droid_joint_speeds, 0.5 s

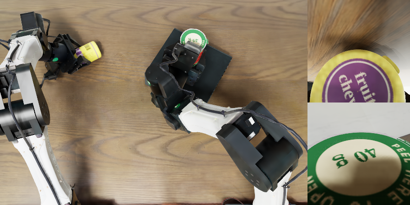R joints 42 115 59 36 66 23, 442 -69 166, 89 -44 -14, -45 -89 -4, 69. L joints 13 134 97 -39 38 -111, 495 261 32, 32 -55 -77, 86 50 -1, 59. Camera 22 39 913, 33 0 -94, -1 -100 0

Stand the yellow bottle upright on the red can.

[0.00, 0.02, -0.01, 0.03, -0.01, 0.00, 0.00, 0.00, 0.01, 0.01, -0.01, -0.01, 0.00, 0.41]
